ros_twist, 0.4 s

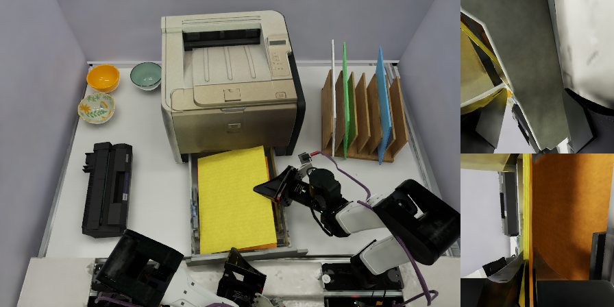R 223 -37 86, 55 79 -27, 1 -33 -94, 5. L 25 33 52, 79 -27 -55, -51 19 -84, 65. Camera -167 46 958, 50 0 -87, 0 -100 0

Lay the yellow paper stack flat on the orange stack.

right_twist: {linear: {x: 0.001, y: 0.000, z: 0.001}, angular: {x: 0.01, y: 0.00, z: -0.01}}
right_gripper: {position: 0.027}
left_twist: {linear: {x: 0.000, y: 0.000, z: 0.000}, angular: {x: 0.00, y: 0.00, z: 0.00}}
left_gripper: {position: 0.063}
